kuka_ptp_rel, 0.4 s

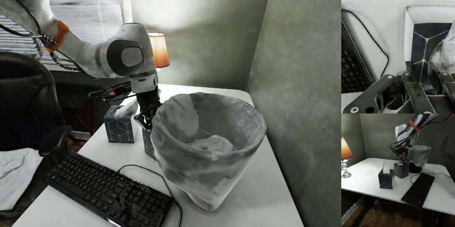R joints 7 31 -22 -106 -3 134 97, 611 -187 134, -7 -19 -98, 95 -31 -1, 28. Camera 173 -432 522, 78 33 -53, 39 -92 -1

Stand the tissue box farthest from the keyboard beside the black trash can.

PTP_REL {A1 0.14, A2 -0.10, A3 -0.16, A4 -0.12, A5 0.21, A6 0.09, A7 -0.15}
GRIP(28.1)
